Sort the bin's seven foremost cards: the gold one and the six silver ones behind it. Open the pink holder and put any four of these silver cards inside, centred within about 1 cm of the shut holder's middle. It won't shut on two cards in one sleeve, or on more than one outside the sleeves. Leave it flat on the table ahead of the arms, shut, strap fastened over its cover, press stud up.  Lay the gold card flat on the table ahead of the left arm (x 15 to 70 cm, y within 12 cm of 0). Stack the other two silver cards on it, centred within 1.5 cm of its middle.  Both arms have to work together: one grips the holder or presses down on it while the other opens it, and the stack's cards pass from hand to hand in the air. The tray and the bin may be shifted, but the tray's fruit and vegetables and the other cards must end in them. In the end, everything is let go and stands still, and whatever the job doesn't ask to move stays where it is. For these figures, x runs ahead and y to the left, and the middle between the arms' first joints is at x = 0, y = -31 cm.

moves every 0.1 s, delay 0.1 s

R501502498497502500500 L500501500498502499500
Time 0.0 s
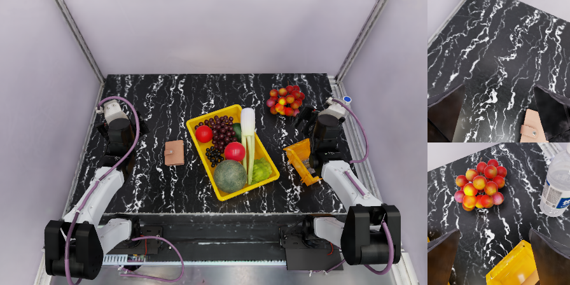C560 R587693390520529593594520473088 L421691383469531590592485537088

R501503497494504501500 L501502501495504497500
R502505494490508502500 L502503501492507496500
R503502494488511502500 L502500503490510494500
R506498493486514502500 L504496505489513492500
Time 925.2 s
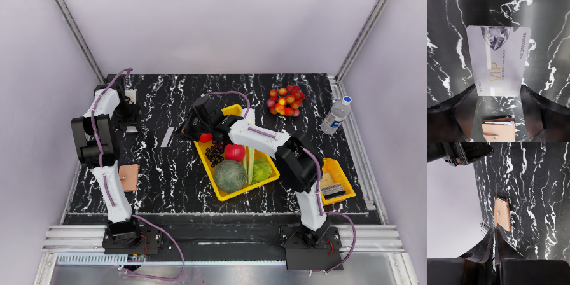C560 R462701377424556534557582492001 L414728401503598521600497499053

L488528500500498505500
L489526497498498504500
L489520497498498504500
L489514499499498504500
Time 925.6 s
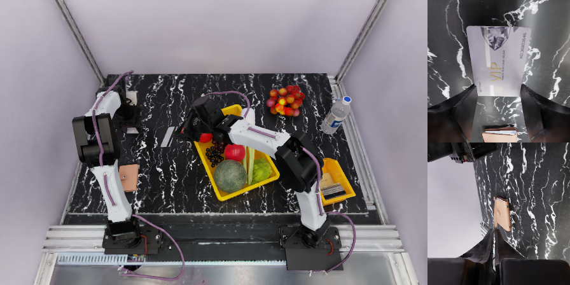C560 R462701377424556534557582492000 L413732401502597522600498500053

L489511498500498504500
L489511498499498504500
L490511497499498504500
L490509497499498504500
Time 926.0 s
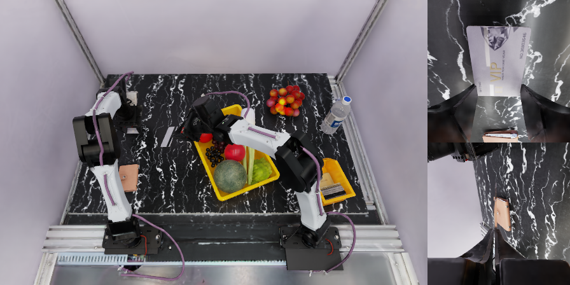C560 R462701377424556534557582492000 L412733402501597523600499500053

L493507497499499503500
L496504498
hold
hold
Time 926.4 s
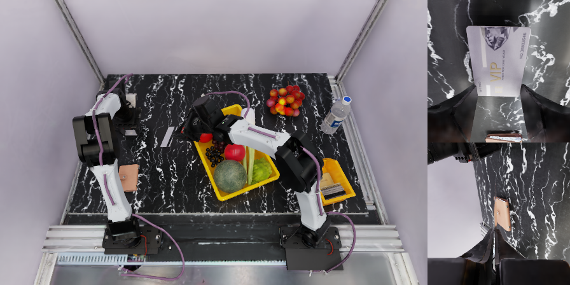C560 R462701377424556534557582492000 L410735401498598522600501501053

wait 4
L501501499
L501503500
L501504500
L501504501
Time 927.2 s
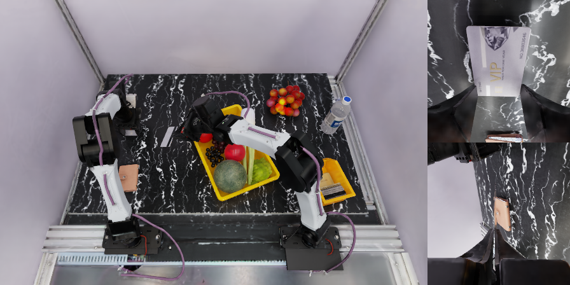C560 R462701377424556534557582492000 L410736401498598522600501501053

L501505501
L501506501
L501505501
L501503501
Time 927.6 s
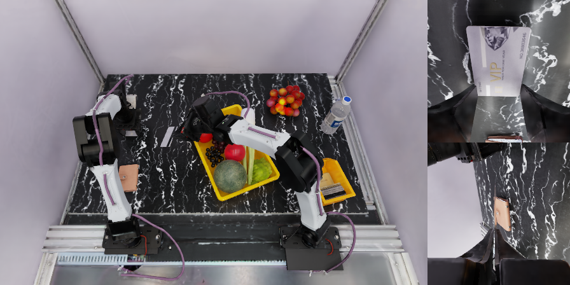C560 R462701377424556534557582492000 L410737401498598522600501501053

L501502502500500500514
L501501502
L501501502
L501500502500500500491
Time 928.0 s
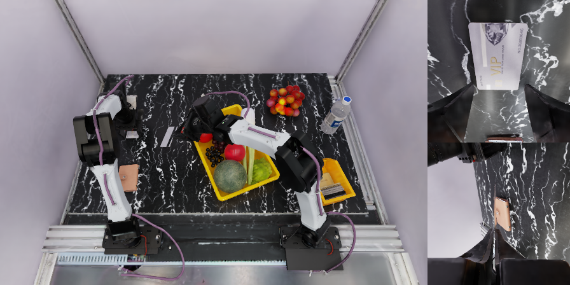C560 R462701377424556534557582492000 L410738400498598521600501501066

L501499502501500500490
L501499502501500500492
L501499502
hold
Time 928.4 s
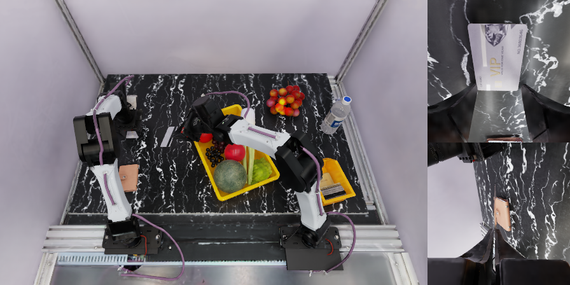C560 R462701377424556534557582492000 L411738401499598522600501501057

hold
L500499501500500500508
L500499500500500500508
L500499500500500500507
hold
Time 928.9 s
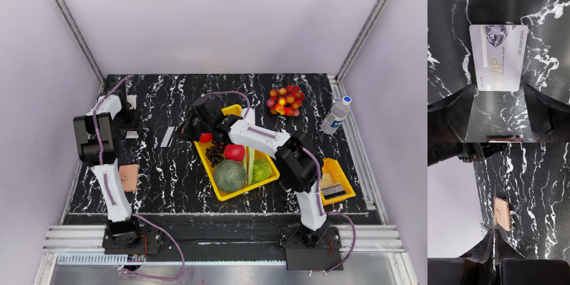C560 R462701377424556534557582492000 L410738401498598522600502501063

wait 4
L501493500
L500487500
L501481500500500500506
L500475501500500500506
L501474501501500500506
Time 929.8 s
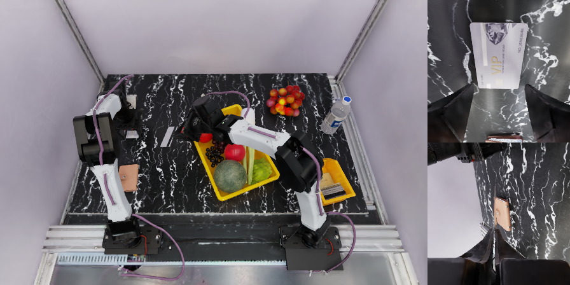C560 R462701377424556534557582492000 L410736401498598521600502501067

L500474500
L500479498
L500481498
L500482500
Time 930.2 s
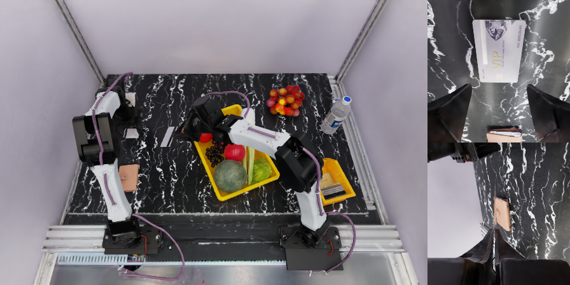C560 R462701377424556534557582492000 L410734401498598520600502501071

L500483501
L500483502
L500482503
L500483503503500500500
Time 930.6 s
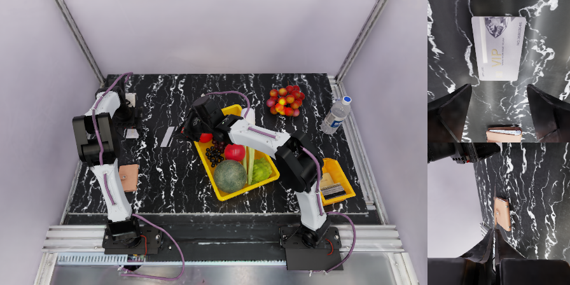C560 R462701377424556534557582492000 L410733400498598519600501501071

L500484504503500500500
L500488503
L501495501
L501502499
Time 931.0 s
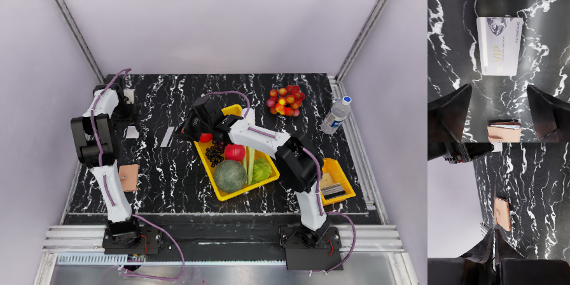C560 R462701377424556534557582492000 L410729401498598522600502501071

L501505498
L500505499
L501504499
L501504499
L501504499
L500504499
L500504499
L500504499
L504499496
L506494493
L511486488
L514478484
L522468478
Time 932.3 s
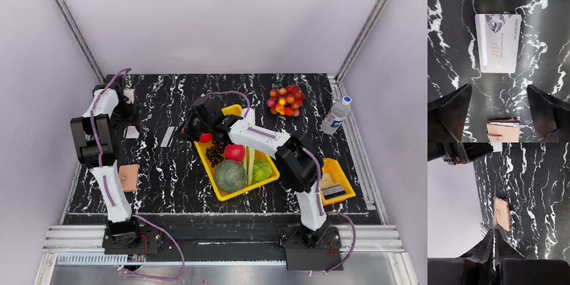C560 R462701377424556534557582492000 L411728400499598521600501501071

L526462475501501500500
L532462471501501494500
L535466469500501487500
L538473467498502481500
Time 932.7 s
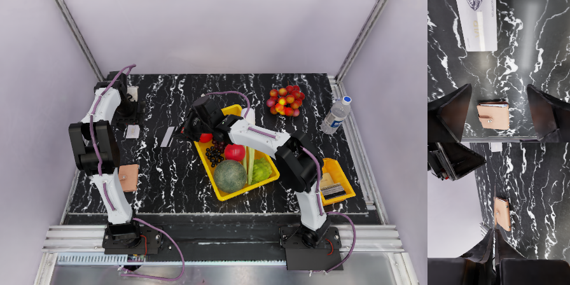C560 R462701377424556534557582492000 L419717395501597523600499499071

L541478466497503478500
L544481467496504477500
L545481468496505477500
L545481471496506478500
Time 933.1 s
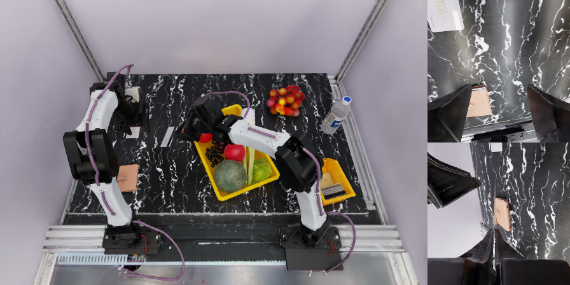C560 R462701377424556534557582492001 L428710387520596522598481497071

L543481472496506479500
L540482473495506480500
L537483473495505481500
L534485475495505483505
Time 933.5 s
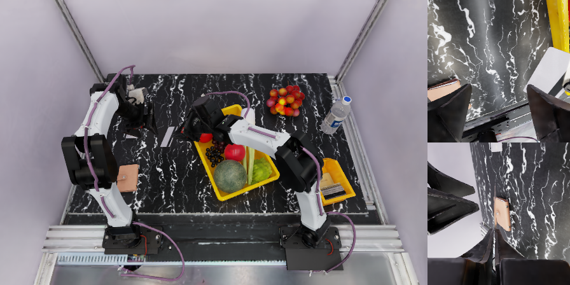C560 R462701377424556534557582492000 L439705381537591518593463492071

L532486476495505484505
L529486478495505486500
L527487480496505487500
L523488481496504488500
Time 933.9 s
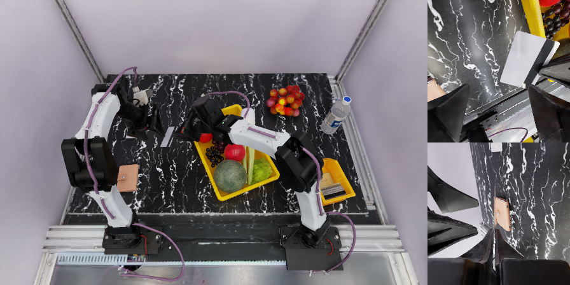C560 R462701377424556534557582492001 L446702376549586514587452490075

L521489482496504489500
L516491485497503492500
L512494488497502494500
L509496490498502496500
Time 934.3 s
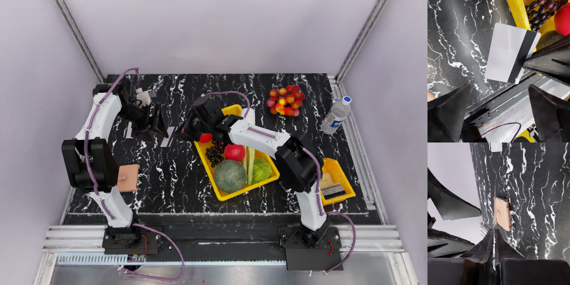C560 R462701377424556534557582492001 L450700374556582511583445489075

L507496491499501497500
L506497492499501497500
L506497492499501497500
L505497494499501497500
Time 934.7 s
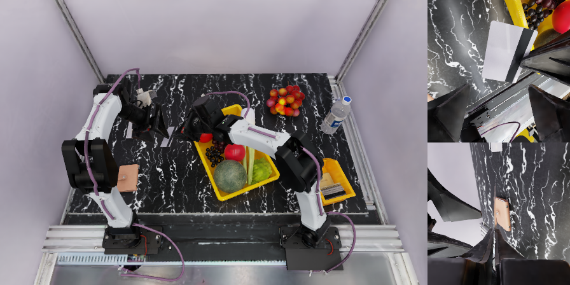C560 R462701377424556534557582492001 L451699373557582510582444489075

L504498496
L502499498
hold
hold
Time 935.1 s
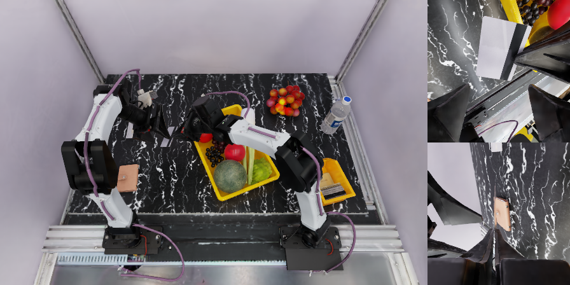C560 R462701377424556534557582492001 L452698372559580509581442489075

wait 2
L500502500502502500500
L501504500504505500500
L502506500507509500500
L502507501509512499500
L502508503512514499500
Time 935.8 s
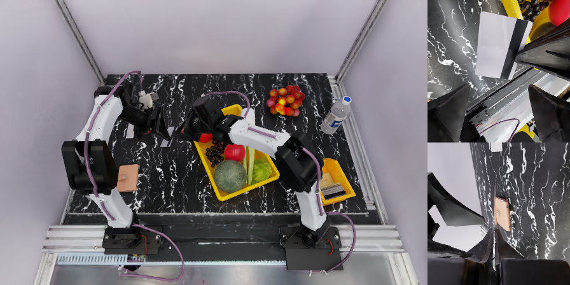C560 R462701377424556534557582492001 L453700370559580507580442486075

L502508504513514499500
L502506505511511499500
L501503506509508499500
L502503507507505499500
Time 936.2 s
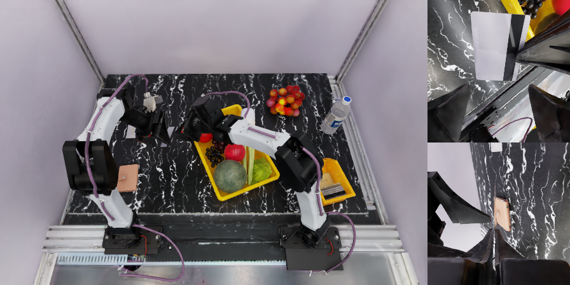C560 R462701377424556534557582492001 L453702369561579506577442474075

L503505506506503500500
L504507505505502500500
L505507505505501500500
L505507506504501500500
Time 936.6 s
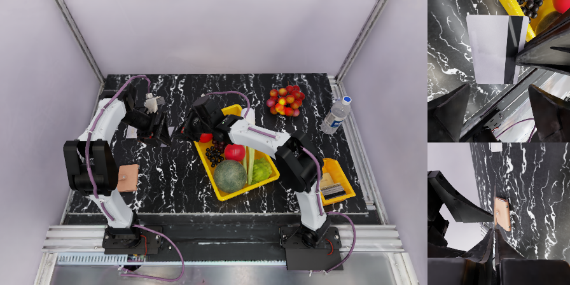C560 R462701377424556534557582492001 L454703369562579505576442471075

L505507507504500500500
L504505508503500500500
L502503507503499500500
L501501507503499500500
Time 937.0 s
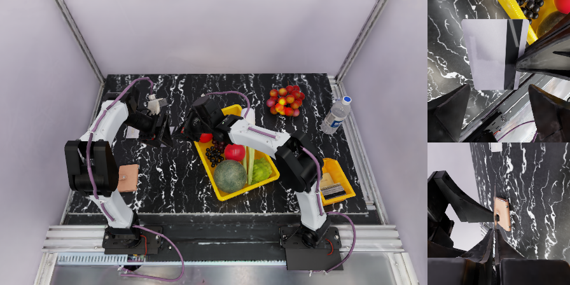C560 R462701377424556534557582492001 L456705369562579506576443469075

L500501507
L500501506
L500500506
L500500505
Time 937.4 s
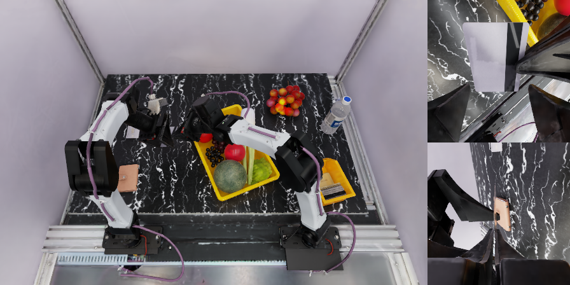C560 R462701377424556534557582492001 L456705370562578507576443468075

L500500503
hold
hold
hold
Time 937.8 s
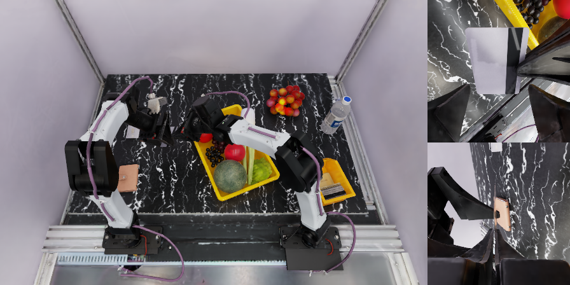C560 R462701377424556534557582492001 L456705371562578508576443468075

hold
hold
L499501499500500500489
L499501499500500500489
L500500499500500500491
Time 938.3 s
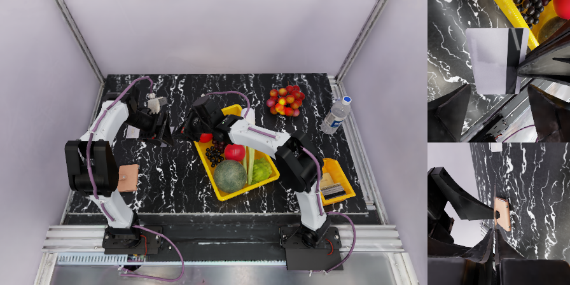C560 R462701377424556534557582492001 L456706371562578508576443468069

hold
L499499501
hold
L500500501500500500483
L500500501500500500483
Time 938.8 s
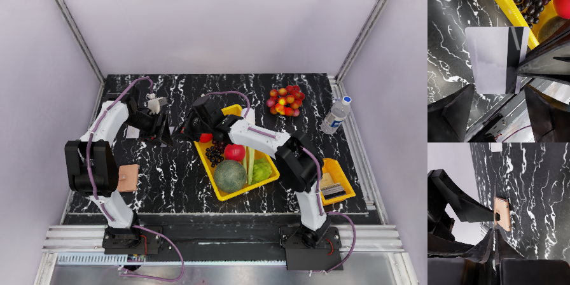C560 R462701377424556534557582492001 L456706370562578508576443468063

L500500501500500500488
L500500501500500500495
L500500501500500500495
L500500501500500500495
L500500501500500500505
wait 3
R500500500500500500516
R500500500500500500516
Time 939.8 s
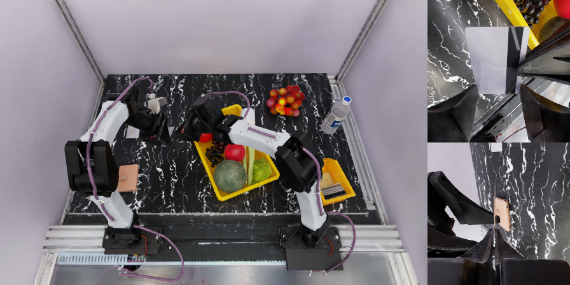C560 R462701377424556534557582492001 L456706370562578508576443468053

R500500500500500500514
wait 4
R505497498
R510493495
R521487492500500499510
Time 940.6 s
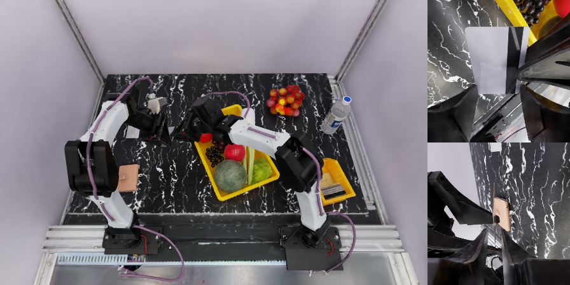C560 R462702377425556534557582492015 L456706371562578508576443468053

R529476491501500500510
R547473494500503495507
R560472497500505490500
R570477499498508486500 L493504500500499503500
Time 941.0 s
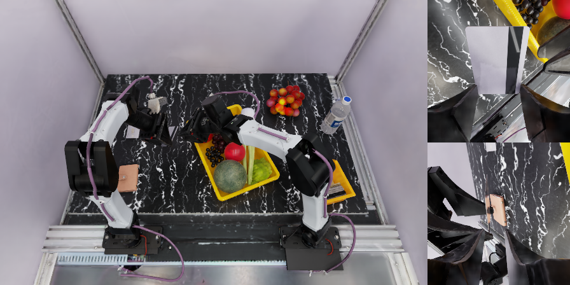C560 R471697376427557536559581491024 L456705371562578508576443468053

R576485499496509483500 L487507501500497505500
R579494497494511480500 L479511502501495508500
R581500497492512478500 L471516502502494512500
R581505493491513478500 L461521502502491515500
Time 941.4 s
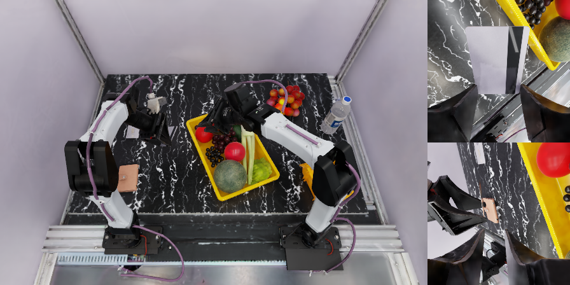C560 R492688379437565543565574485024 L455706371560579510577445468053

R581505491491513478500 L456525500501490518500
R579504488491513479500 L450526500501489520500
R579505485491513480500 L446526501502488522500
R577510481490514481500 L442526501502487524500
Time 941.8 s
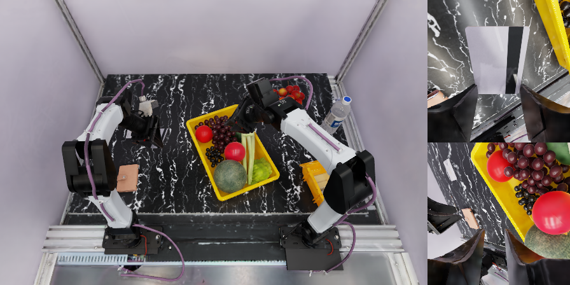C560 R515688379455577545574561471024 L444712373548587514586456476053

R577514478490514481500 L441527501501487525500
R576522473488515481500 L440526502500486525500
R575526470487515481500 L440526502499486525500
R575528469486517481500 L441529500497486525500
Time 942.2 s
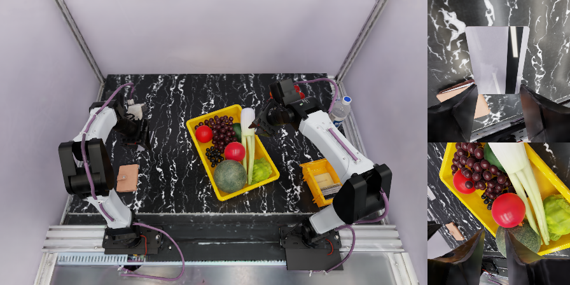C560 R539691374476586545576546454024 L427719374526594520596476487053

R574528468485518482500 L443532498495487525500
R574528467485519483500 L453534496494489520500
R574527467484521484500 L463534495494491516500
R563524469485519486500 L474531494496493511500
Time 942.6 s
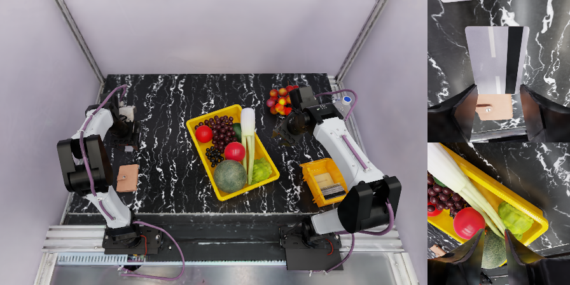C560 R558697369493592539571532437024 L416725376509598520600492495053

R552519473487516488500 L481528494497495508500
R542516475488514490500 L486527493497496506500
R539514476488513491500 L488526494497497505500
R539513476488514492500 L490522493497497504500
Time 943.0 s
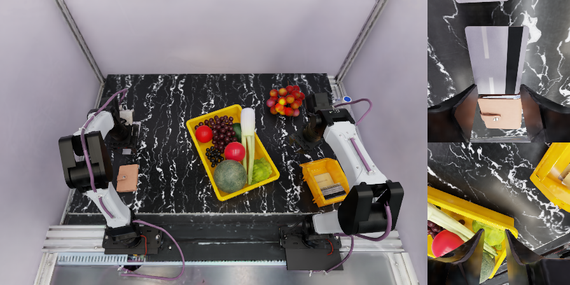C560 R573702364507595531562520424024 L413731376504598519600497497053

R539513476488515492500 L491517492497497504500
R538514475487515492500 L491512492498497504500
R537514475487515493500 L491510492498497503500
R539518474485517493500 L492510491497497503500
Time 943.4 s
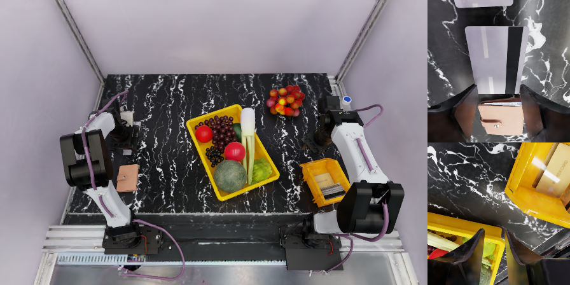C560 R584705361515596524551513415024 L413733377503598520600497498053

R542524472484519494500 L492510490497497503500
R537529473483517494506 L493509491497497503500
R530531476483515495506 L495506494498498502500
R521527482486511496508 L497503498
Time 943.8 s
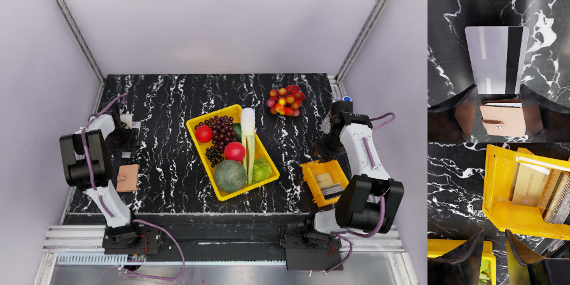C560 R595710356521597512538503407028 L411735374501598518600499500053

R518524486488510496500
R516521487490509496505
R514519488491508496500
R510514489492506496500
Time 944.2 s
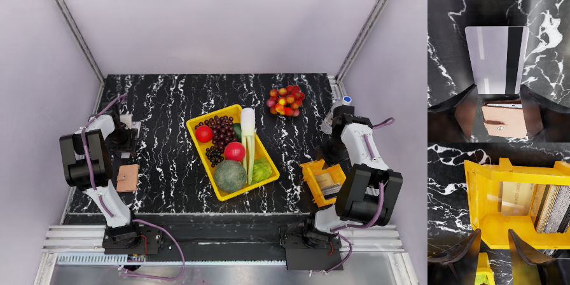C560 R599716354523597504531496405034 L410736374500598518600500500053

R508509490493505497500
R506506491493504497500
R505505490493503498500
R504505490493503498500
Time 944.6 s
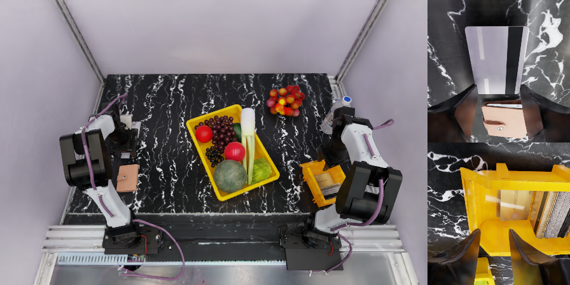C560 R600718354524597502529495404035 L411736374500598518600500501053

R504505490493503498500
R503504490494503498500
R502502491495502499500
R501500493497501499500
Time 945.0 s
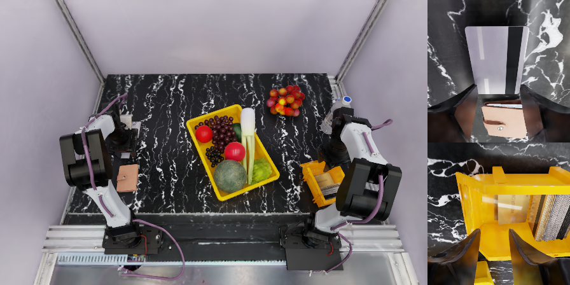C560 R601719353525597499527492404035 L411736374500598518600500501053

R500499495
R499499498
hold
hold
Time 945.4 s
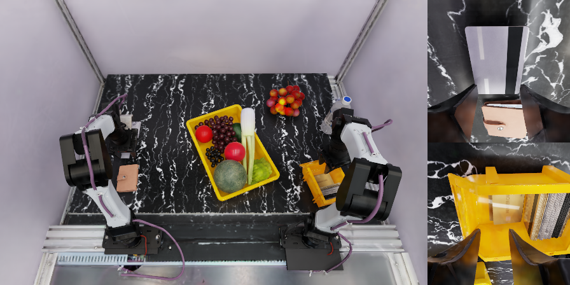C560 R602719351526596496526489404035 L411736374500598518600500501053

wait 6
L501501500
L501502500
L501504500
L501505500500501499500
L500505501
